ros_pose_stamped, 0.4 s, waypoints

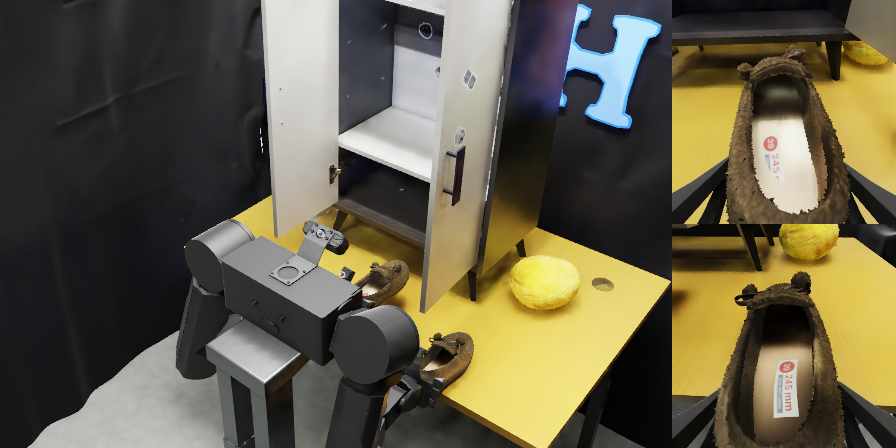R 440 -116 53, 93 6 -35, 6 -100 0, 76. L 494 134 121, 94 0 -33, -1 -100 -3, 76. Base. Camera -689 -792 1379, 63 53 -56, 65 -76 0
right_pose: {position: {x: 0.4401, y: -0.1162, z: 0.0531}, orientation: {x: -0.823, y: -0.027, z: -0.568, w: 0.017}}
right_gripper: {position: 0.0764}
left_pose: {position: {x: 0.4939, y: 0.1341, z: 0.1209}, orientation: {x: -0.815, y: 0.012, z: -0.579, w: 0.007}}
left_gripper: {position: 0.0757}
base: {forward: 0.0000, left: 0.0000, turn_left: 0.000}

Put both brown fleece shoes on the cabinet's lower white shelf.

right_pose: {position: {x: 0.4398, y: -0.1145, z: 0.0556}, orientation: {x: -0.820, y: -0.029, z: -0.571, w: 0.019}}
right_gripper: {position: 0.0367}
left_pose: {position: {x: 0.4942, y: 0.1327, z: 0.1232}, orientation: {x: -0.814, y: 0.014, z: -0.581, w: 0.002}}
left_gripper: {position: 0.0351}
base: {forward: -0.0002, left: 0.0001, turn_left: 0.000}
